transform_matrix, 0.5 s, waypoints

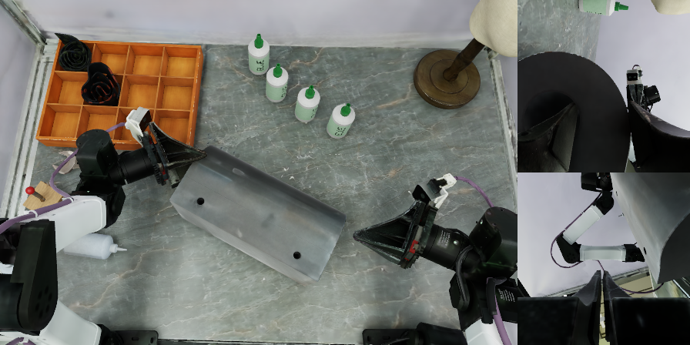R 204 -172 223, 45 88 -17, -29 -4 -96, 0. L 369 125 122, 42 -89 -19, 16 -13 98, 53. Camera 116 2 866, 29 0 -96, -1 -100 0
right matrix: 0.845 -0.290 0.450 0.204 -0.480 -0.038 0.876 -0.172 -0.237 -0.956 -0.171 0.223; gripper: 0.000
left matrix: 0.895 0.157 0.418 0.369 0.438 -0.133 -0.889 0.125 -0.084 0.978 -0.188 0.122; gripper: 0.053

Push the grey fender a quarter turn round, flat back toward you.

right matrix: 0.844 -0.291 0.450 0.204 -0.480 -0.037 0.876 -0.172 -0.239 -0.956 -0.171 0.224
left matrix: 0.927 0.062 0.370 0.347 0.375 -0.100 -0.922 0.116 -0.020 0.993 -0.116 0.133; gripper: 0.016
